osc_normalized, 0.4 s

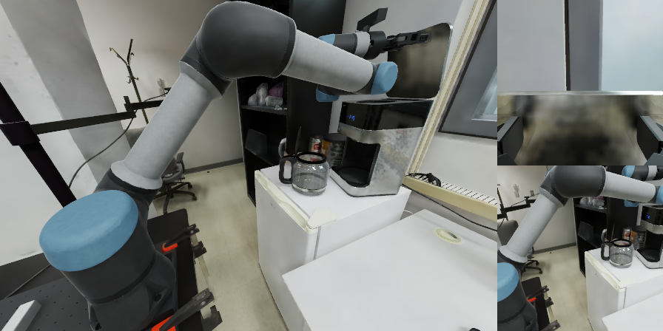R 901 60 524, 92 -39 0, -39 -92 0, 85. Camera 162 -291 416, 35 84 -42, 91 -41 -7

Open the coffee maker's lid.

[0.019, -0.011, 0.009, 0.000, 0.000, 0.000, -0.99]
